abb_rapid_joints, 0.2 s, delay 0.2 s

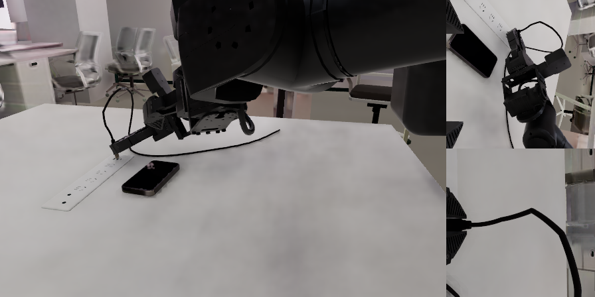R joints -64 -9 97 -60 -92 -9 -52, 681 8 40, 88 -1 -48, -1 -100 0, 15. L joints -73 95 -87 -120 64 9 -34, 414 223 190, 39 -75 -53, -89 -46 -1, 99. Camera 242 768 362, 19 -91 -37, -98 -21 0
T_ROB_R: MoveAbsJ [-64.0,-8.8,96.8,-60.0,-91.7,-9.1,-51.8], vmax, fine, tool0;
T_ROB_R: g_MoveTo 15.4;
T_ROB_L: MoveAbsJ [-72.8,95.3,-87.1,-120.5,63.9,8.8,-34.5], vmax, fine, tool0;
T_ROB_L: g_MoveTo 98.8;

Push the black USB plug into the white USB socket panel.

T_ROB_R: MoveAbsJ [-64.1,-9.1,96.7,-60.3,-91.5,-9.4,-51.9], vmax, fine, tool0;
T_ROB_R: g_MoveTo 0.0;
T_ROB_L: g_MoveTo 99.7;
